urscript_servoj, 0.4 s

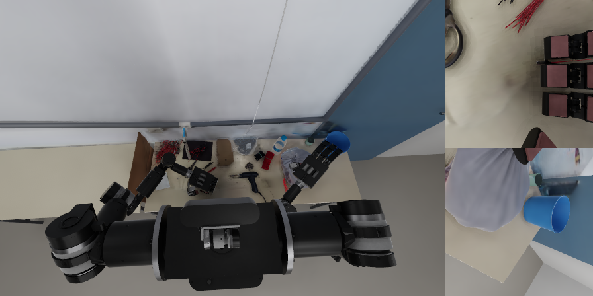R joints 95 -76 -132 -111 -90 87 62, 352 -489 291, 94 -2 -35, -1 -100 0, 117, tips -37 84 167, 68 210 227, 65 238 202, 64 257 170. L joints 45 84 139 52 77 80 90, 275 135 41, -86 2 -51, -33 73 59, 30, tips -21 -99 157, -32 -126 145, -38 -145 120, -38 -167 97. Camera 6 -9 1386, 39 -1 -92, -5 -100 -1
servoj([1.6621, -1.3299, -2.2995, -1.9343, -1.5739, 1.5252, 1.0870]) # right
rq_move(0) # right
set_thumb([-0.037, 0.084, 0.167]) # right
set_index([0.068, 0.210, 0.227]) # right
set_middle([0.065, 0.238, 0.202]) # right
set_ring([0.064, 0.257, 0.170]) # right
servoj([0.7918, 1.4693, 2.4335, 0.9152, 1.3385, 1.3924, 1.5789]) # left
rq_move(192) # left
set_thumb([-0.021, -0.099, 0.157]) # left
set_index([-0.032, -0.126, 0.145]) # left
set_middle([-0.038, -0.145, 0.120]) # left
set_ring([-0.038, -0.167, 0.097]) # left

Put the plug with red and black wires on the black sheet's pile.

servoj([0.7740, 1.4726, 2.4300, 0.9418, 1.3537, 1.3903, 1.5436]) # left
rq_move(193) # left
set_thumb([-0.022, -0.099, 0.157]) # left
set_index([-0.032, -0.126, 0.144]) # left
set_ring([-0.038, -0.167, 0.096]) # left
